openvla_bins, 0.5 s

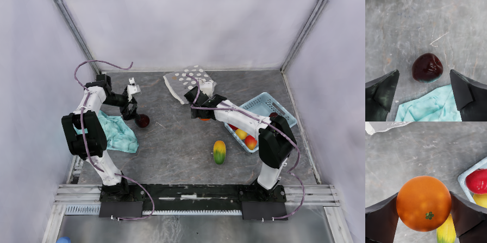R 107 -44 950, 12 -19 97, 99 -2 -12, 74. L -225 -61 976, 74 12 66, 30 82 -49, 88. Camera 950, -3 -50 -87

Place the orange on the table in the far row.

84 141 139 133 126 131 192 128 128 128 128 128 128 254
